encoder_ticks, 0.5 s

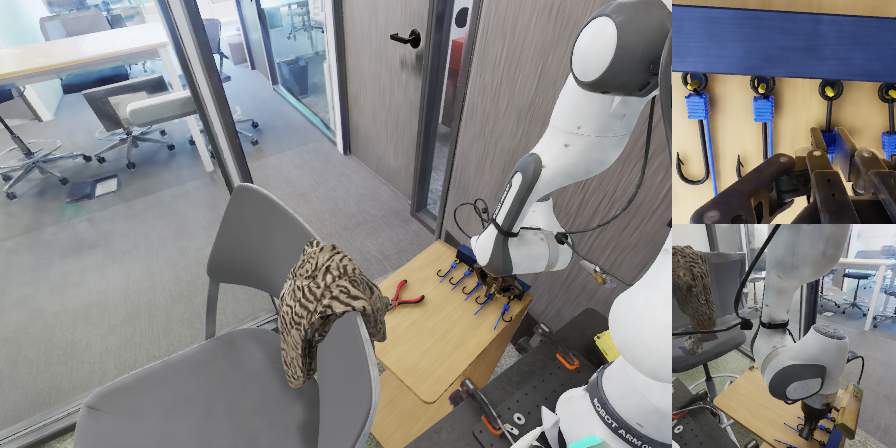R joints -32 35 2 -151 0 185 -128, 331 -171 38, 0 4 -100, -99 -12 -1, 14. Camera 70 435 840, 65 -35 -67, -54 -83 -9
1686,2450,2074,334,2054,4150,588,14

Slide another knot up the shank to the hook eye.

1657,2455,2072,363,2049,4126,561,0
